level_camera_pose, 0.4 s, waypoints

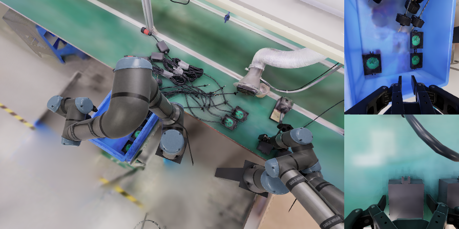R 572 1057 132, 0 100 -1, 84 0 -55, 87. L -439 1016 220, 32 93 -20, 79 -38 -48, 24. Camera 1239, 0 96 30, 100 0 0
R643764283500600499584500445087 L390754305532593480579462452024

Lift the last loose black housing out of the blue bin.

R643764283500600499584500446087 L379790304492599485586500449024
